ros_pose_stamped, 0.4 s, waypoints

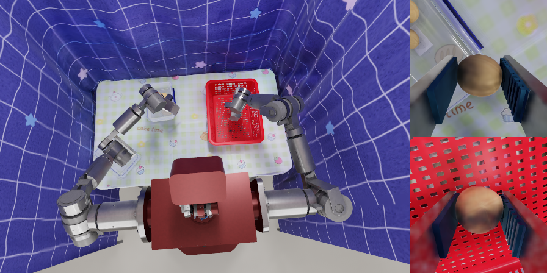R 498 -183 25, 16 5 -99, 95 -27 14, 34. L 493 135 111, 16 -17 -97, -56 -83 5, 37. Camera -12 -17 1224, 30 -1 -95, -7 -100 -1
right_pose: {position: {x: 0.4975, y: -0.1827, z: 0.0252}, orientation: {x: 0.794, y: 0.602, z: 0.081, w: 0.027}}
right_gripper: {position: 0.0339}
left_pose: {position: {x: 0.4930, y: 0.1349, z: 0.1109}, orientation: {x: 0.950, y: -0.290, z: 0.101, w: 0.057}}
left_gripper: {position: 0.0365}

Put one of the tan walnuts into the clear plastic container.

right_pose: {position: {x: 0.4973, y: -0.1828, z: 0.0251}, orientation: {x: 0.794, y: 0.602, z: 0.081, w: 0.027}}
right_gripper: {position: 0.0245}
left_pose: {position: {x: 0.5332, y: 0.2015, z: 0.1137}, orientation: {x: 0.969, y: -0.224, z: 0.102, w: 0.002}}
left_gripper: {position: 0.0245}
